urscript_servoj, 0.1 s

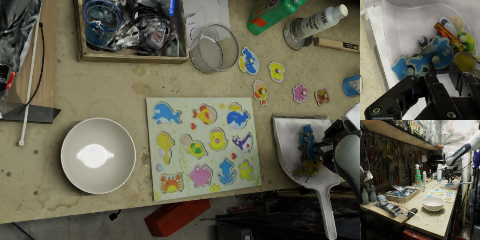R joints -71 42 29 -86 -35 128 -105, 465 -580 56, -4 -22 -98, -97 26 -2, 26. Camera 444 203 715, 13 -48 -87, -6 -88 48
servoj([-1.2390, 0.7255, 0.4976, -1.5039, -0.6138, 2.2410, -1.8260])
rq_move(180)

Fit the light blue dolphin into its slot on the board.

servoj([-1.2294, 0.7330, 0.4752, -1.5208, -0.6568, 2.2969, -1.8538])
rq_move(179)
